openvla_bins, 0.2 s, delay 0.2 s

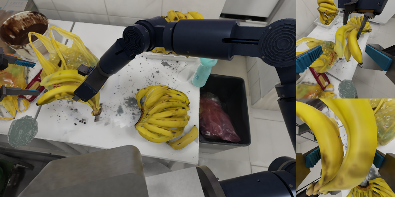R -212 -31 659, -61 32 72, 35 -71 61, 77. L -331 -58 572, 64 9 76, 33 86 -39, 91. Camera 818, 0 -43 -90

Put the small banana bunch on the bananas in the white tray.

193 52 149 130 133 164 197 128 128 128 128 128 128 254
